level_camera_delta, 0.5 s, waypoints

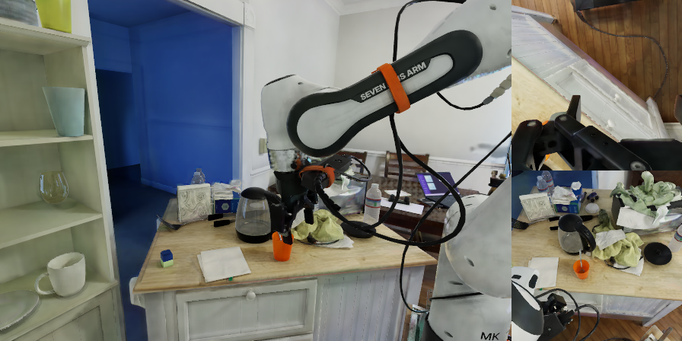R 109 280 562, 19 98 10, -66 21 -73, 88. Camera 512, 0 23 97, 100 -2 0

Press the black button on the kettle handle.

R495494557500493507484
